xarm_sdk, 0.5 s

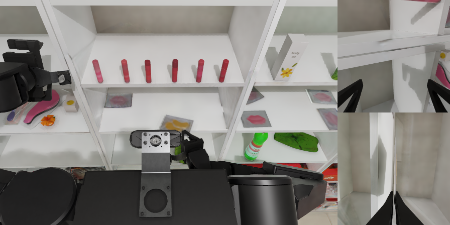R 334 -89 33, 96 27 -11, 10 4 99, 3. L 338 294 338, 93 -3 -36, -36 3 -93, 99. Camera -144 -15 715, 65 -2 -76, -2 -100 1
right.set_servo_cartesian([333.9, -88.8, 32.5, 96.2, 0.5, 106.1])
right.set_gripper_position(28)
left.set_servo_cartesian([337.6, 294.0, 338.2, -110.9, 0.9, -92.0])
left.set_gripper_position(845)

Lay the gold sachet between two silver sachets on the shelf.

right.set_servo_cartesian([256.1, -184.6, 38.4, 99.5, 0.3, 115.5])
right.set_gripper_position(0)
left.set_gripper_position(844)
